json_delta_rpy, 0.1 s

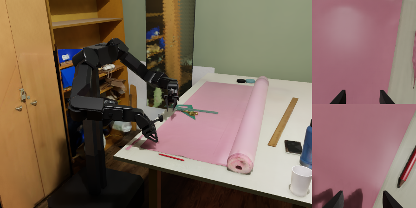R 499 -319 68, 51 20 -84, 39 -92 1, 37. L 465 50 101, 11 -64 -76, -98 -17 1, 33. Camera 996 -1663 796, -33 88 -34, 94 35 0

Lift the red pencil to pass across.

{"right": {"position": {"x": 8.9, "y": -7.2, "z": -0.5}, "rotation": {"roll": 0.2, "pitch": -0.4, "yaw": -4.2}, "grip": 0.38}, "left": {"grip": 0.32}}
